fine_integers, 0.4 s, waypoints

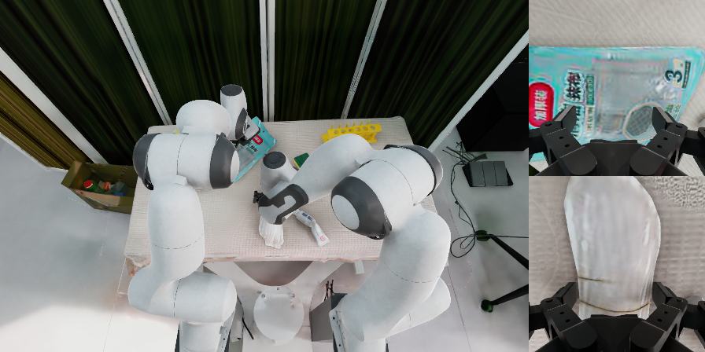R 381 45 20, -1 0 -100, 1 -100 0, 85. L 621 187 57, -1 -1 -100, -77 64 0, 85. Camera -98 43 1098, 49 3 -87, 5 -100 -1
38115,4463,1987,-31371,-165,78,8499,62054,18693,5675,13216,-28342,79,8498

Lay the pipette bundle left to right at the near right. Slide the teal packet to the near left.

37862,4369,1270,-31360,-3,-47,8500,62583,18254,4330,13571,-28350,-19,8500
